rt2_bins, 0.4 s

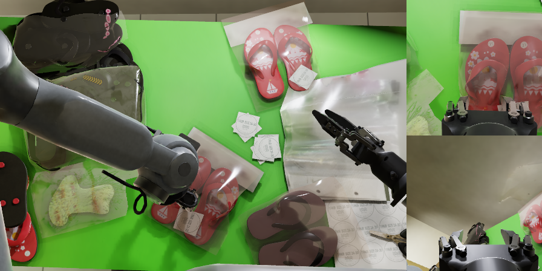R 373 -195 249, 69 70 -19, 28 -50 -82, 72. L 247 73 23, -3 2 -100, -47 -88 0, 59. Camera 120 7 1086, 24 1 -97, 3 -100 0

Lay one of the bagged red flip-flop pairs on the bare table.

0 128 128 128 128 128 128 46 128 128 127 128 129 128 51
